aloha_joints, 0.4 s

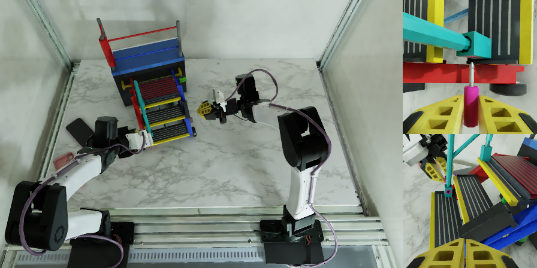R joints 20 115 70 7 -68 -47, 382 -11 147, -2 97 -23, 98 6 19, 0. L joints -7 72 29 -2 12 70, 319 219 82, 65 -32 -69, -76 -23 -61, 11. Camera -170 -5 946, 50 -1 -87, -1 -100 1
[-0.128, 1.256, 0.507, -0.030, 0.210, 1.221, 0.12, 0.347, 2.004, 1.228, 0.116, -1.194, -0.814, 0.00]

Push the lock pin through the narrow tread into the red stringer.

[-0.161, 1.271, 0.515, -0.013, 0.183, 1.192, 0.00, 0.347, 2.004, 1.228, 0.116, -1.194, -0.814, 0.00]
